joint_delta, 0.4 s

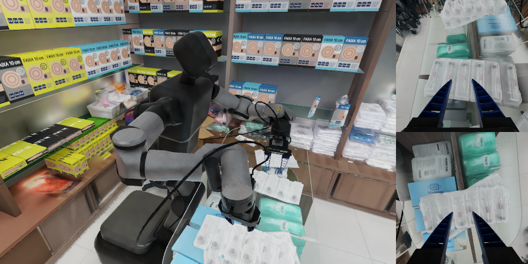R joints -23 -91 14 -99 77 -80 24, 347 -374 99, 9 27 -96, 98 -17 5, 48. L joints -55 36 -30 -81 -95 -78 -35, 437 2 73, 0 -68 -74, -100 3 -3, 49. Camera 378 -844 693, -31 82 -48, 94 35 0

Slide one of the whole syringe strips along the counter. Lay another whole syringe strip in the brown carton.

R422488596505502497486495 L436492425568548514537494
